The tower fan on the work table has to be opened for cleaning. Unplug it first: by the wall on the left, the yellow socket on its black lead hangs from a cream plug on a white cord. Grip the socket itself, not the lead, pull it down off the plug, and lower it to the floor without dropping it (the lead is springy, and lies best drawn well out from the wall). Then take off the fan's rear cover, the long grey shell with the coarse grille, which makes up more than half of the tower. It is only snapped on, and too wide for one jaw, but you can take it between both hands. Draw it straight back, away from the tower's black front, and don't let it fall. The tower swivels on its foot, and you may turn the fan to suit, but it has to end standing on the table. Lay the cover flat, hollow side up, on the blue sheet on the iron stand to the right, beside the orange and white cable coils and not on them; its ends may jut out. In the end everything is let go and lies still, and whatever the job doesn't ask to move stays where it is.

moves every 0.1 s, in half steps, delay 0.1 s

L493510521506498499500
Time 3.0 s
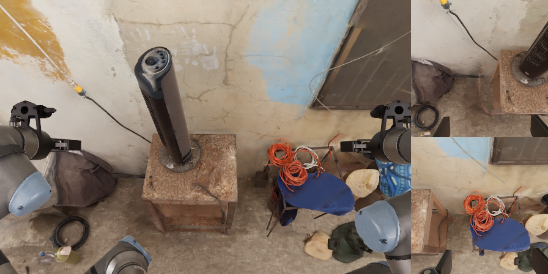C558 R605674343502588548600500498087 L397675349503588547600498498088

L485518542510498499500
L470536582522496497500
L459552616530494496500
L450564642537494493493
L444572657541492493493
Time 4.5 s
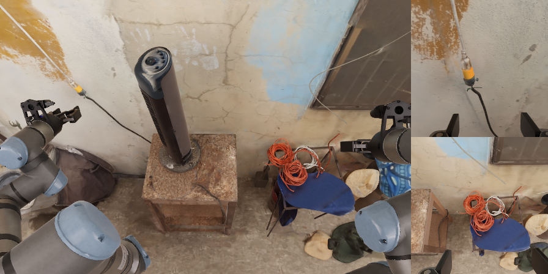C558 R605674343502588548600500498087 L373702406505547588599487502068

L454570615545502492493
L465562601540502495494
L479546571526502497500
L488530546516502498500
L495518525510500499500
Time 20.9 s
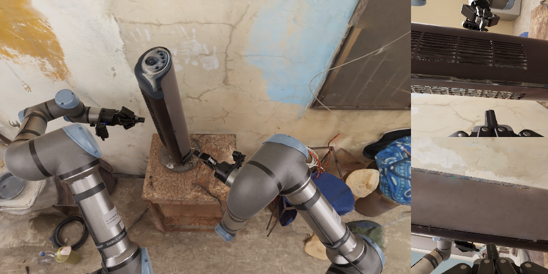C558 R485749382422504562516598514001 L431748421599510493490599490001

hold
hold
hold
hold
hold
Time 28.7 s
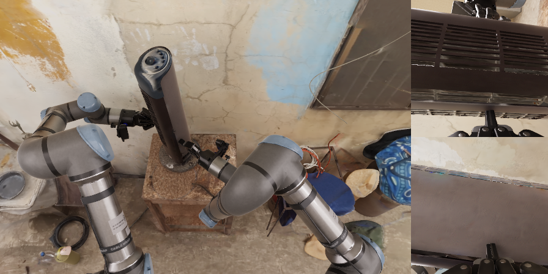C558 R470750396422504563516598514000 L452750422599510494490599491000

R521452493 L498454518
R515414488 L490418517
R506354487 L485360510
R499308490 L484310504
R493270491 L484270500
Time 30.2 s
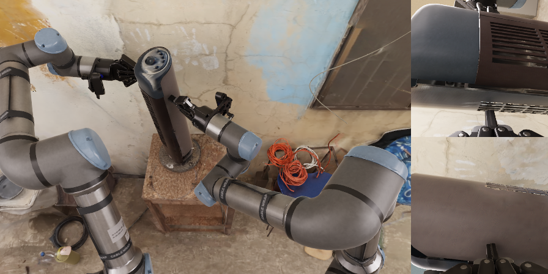C558 R468677395422504563516598513000 L450677421599510493489599490000

R495482505 L505486491
R498488502 L503492496
R498490500 L503494494
R500490500 L505494493
R500490500 L505494491
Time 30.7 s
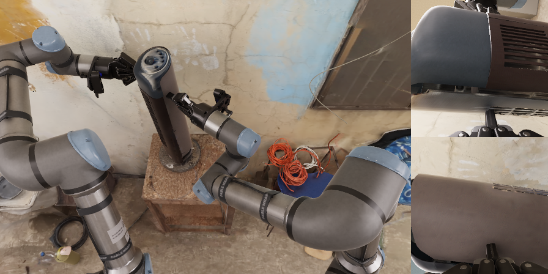C558 R468676396422505563516598512001 L450676421599510494489599490000

R500490500 L505494491
R500490500 L505494491
R500494500 L505498493
R502496500 L505500493
R504498503 L508500497502504498500
R507498505502500500500 L510500499
R516500512 L519500506
R523500521 L528502515
R530500528 L533502522
R534500532 L538502525
R530504528 L533504522
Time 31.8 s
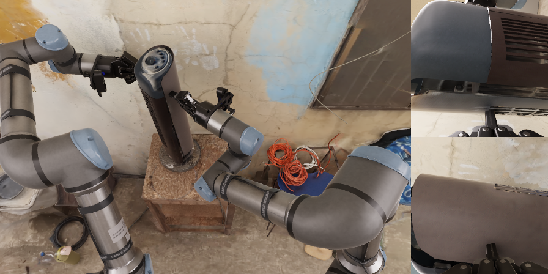C558 R471676398422504563516598513001 L453676424599510494490599491000

R525504523 L529506518498502500500
R518504516 L522506511
R511504509 L515506506
R507502505 L510504501
R502502504 L508504499
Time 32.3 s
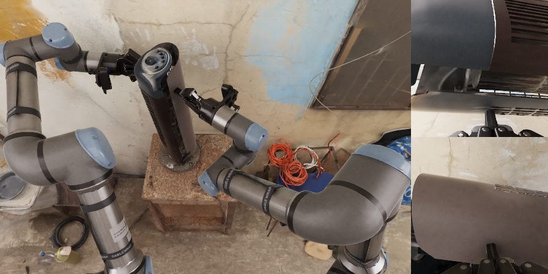C558 R474676400422504563516598513001 L456676426599510493490599491001

L506504497
L504502498
L504502498
L504502498
R523502487498502496500 L486492504499500504500
R543500472497502492500 L467482508497498506500
R591500454497504474500 L446450503494492517500
R632496443495504460500 L427418499493486527500
R663498434493504446500 L430396501495484539514
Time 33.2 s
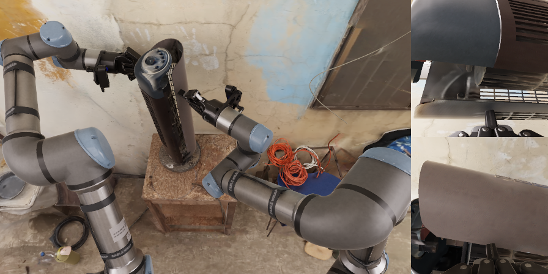C558 R480676397423510563522597512001 L452673427599514495486598489001

R683500430492504439500 L438382502494482549500
R694500424492504435500 L456384518497482557508
R700502422490504435500 L470386530498482561508
R703502419490504435500 L489394540502480564500
R703502419490504437500 L506400544503480566500
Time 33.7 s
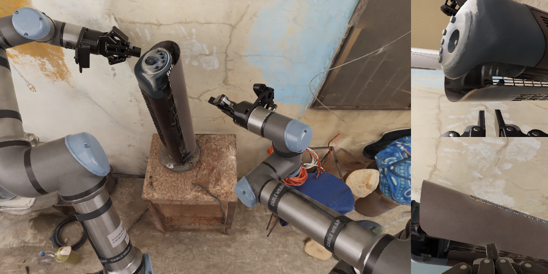C558 R508676387432536564552585507001 L445657429592540502461591484011

R705502417490502437500 L525406539505476568504
R705502417490502439500 L539410533507474568506
R705502415490500439500 L554420525509470567509
R705502413490500439500 L563424516509468567509
R704502411488500439500 L575438504508464565509
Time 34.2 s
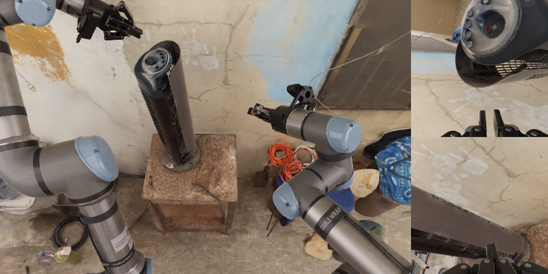C558 R538676375449559562577564502001 L450644434571569513434572480015

R702498409488500439500 L582446495508462565506
R702496407488500441500 L587466485507462566508
R701494405486500441500 L590482476505460566507
R701492403486500441500 L589500468502460564507
R699492402484498442500 L588512462502460564505
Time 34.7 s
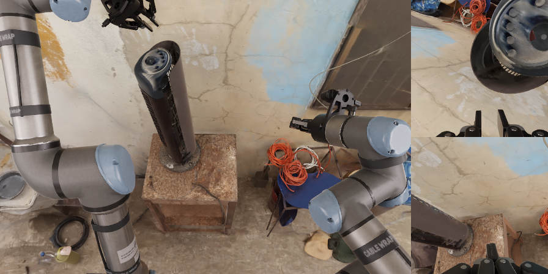C558 R569676362471576558593537499001 L463639432539588525418546467023

R699490400482498442500 L585522459504460564500
R696490398482498442500 L585530457504460564500
R674490409483498448500 L572534462505466556500
R649490420484498456500 L560536468506472546500
R603492442490500469500 L542526478506480531500
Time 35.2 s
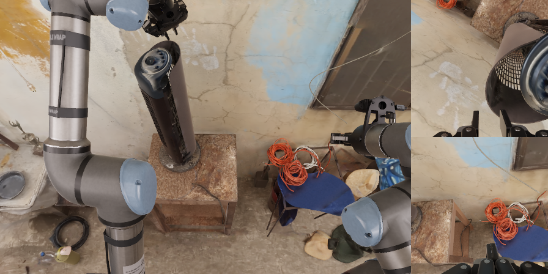C558 R597675348494586550600508498001 L475643425504595531415520451027

R566494463493500481500 L525520489505488520500
R536496479496500488500 L513508492503494510500
R519498489 L505502495503496506500
R509498495
R506498497
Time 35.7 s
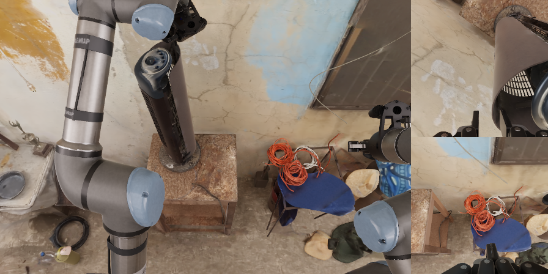C558 R605675344502588548600499498001 L478646424495594533417514446027

R504498498
hold
hold
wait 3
L496512502494504501500
L492524503486508504500
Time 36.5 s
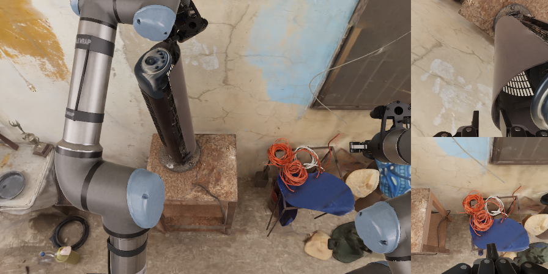C558 R605674343502588548600499498001 L478645424494594533417513446027

L490546503483508506500
L493564505479508509500
L499574506479504509500
L503578508481502509500
L505568507485502506500
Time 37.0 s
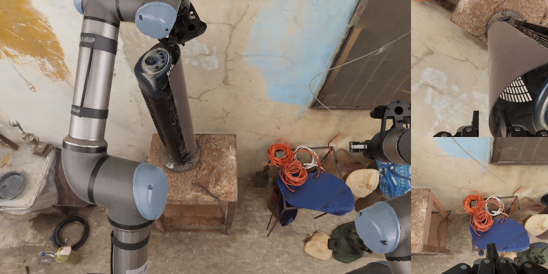C558 R605674343502588548600499498001 L478653424492597524415506448027

L507558507489500506500
L507542505492500503474
L504530503494500503474
L502520502496500501474
L500514502
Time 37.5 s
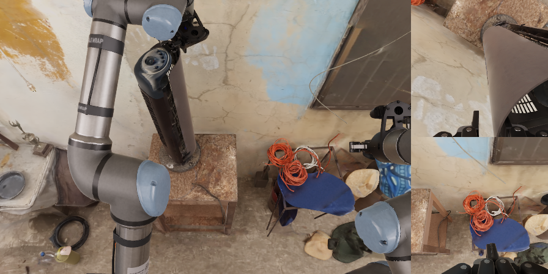C558 R605674343502588548600499498001 L478659425490597520414502448017

L500510502498500500484
L500508502498500500495
L500508500498500500495
L500508500498500500495
L500508500
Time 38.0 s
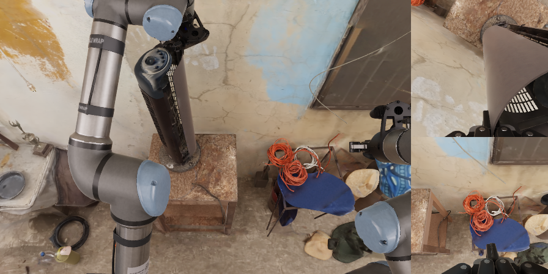C558 R605674343502588548600499498001 L479659425490597520414502448005

L500508502
L500508500
L500508500
L506504503500500500495
L513498506502500500495
L526496511506500497495
L536492515511500493495
L542490517513502490495
L546488516515502488495
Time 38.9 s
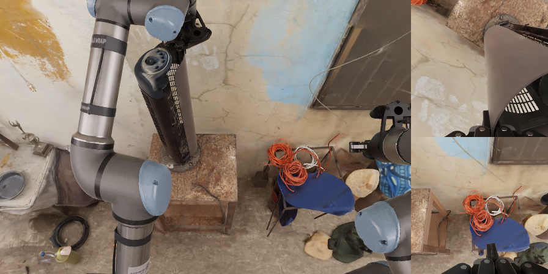C558 R605674343502588548600499498001 L481659426491597522414504449005

L538488509511502491495
L527490505507502493495
L516492502506500497495
L508494501
L504494499
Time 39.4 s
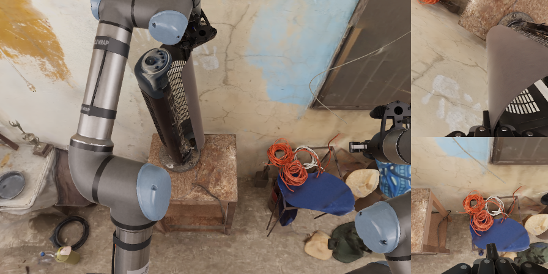C558 R605674343502588548600499498001 L486658428496596527414510450005

L502496500
hold
hold
hold
hold
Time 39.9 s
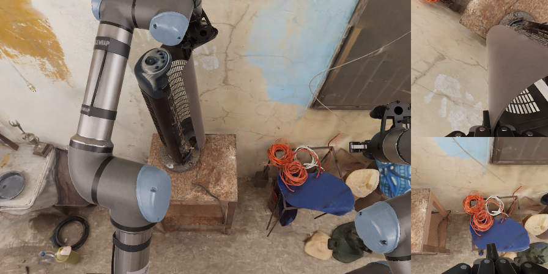C558 R605674343502588548600499498001 L486657428495596528414511449005

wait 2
L535484471501528504495
L571466444501556508495
L603454410504584512495
L623446387506602513495
L633450372510610515495
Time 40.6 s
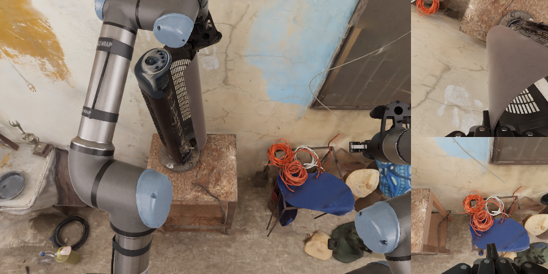C558 R605674343502588548600499498001 L495653420499596529404508472005

L636454363512614517495
L641464361514616516495
L643472358516616516495
L645484358518614518495
L647494358520614518495
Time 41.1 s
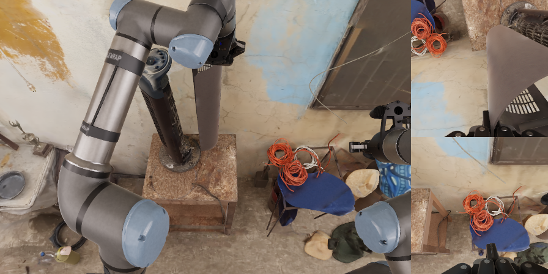C558 R605674343502588548600499498001 L516647400510594533405499531005

L643510356522612517495
L640524353525612519495
L630546350529610518495
L621562347531610518495
L607586347535606518495
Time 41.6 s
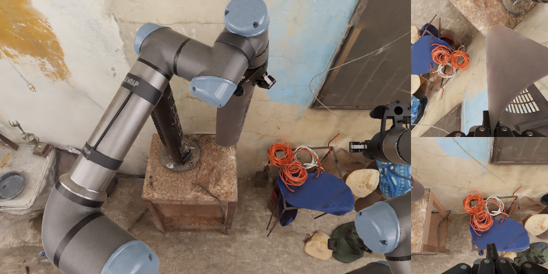C558 R605674343502588548600499498001 L537650378521591536438484577005

L595604346537602517495
L582622352540594513495
L572636356544590510495
L565648363545582506495
L557656368547578502495
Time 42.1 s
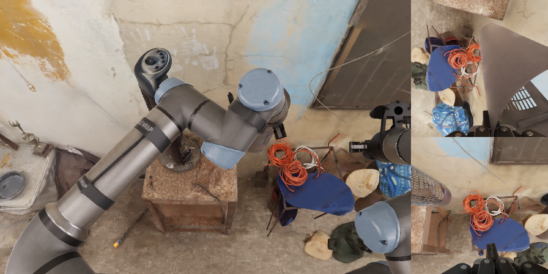C558 R605674343502588548600499498001 L551668356534585540485463592005

L554664376546570496495
L551670382545566492495
L551674393545560490495
L552678403545556486495
L555682414544552484495
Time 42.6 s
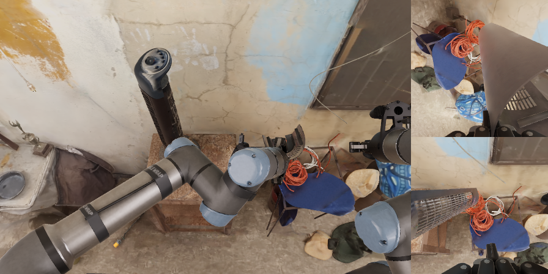C558 R605674343502588548600499498001 L559693339551574544514442580005

L559688426542548484495
L561692440540542483495
L564696449538538483495
L563700460536536483495
L562702468534532483495
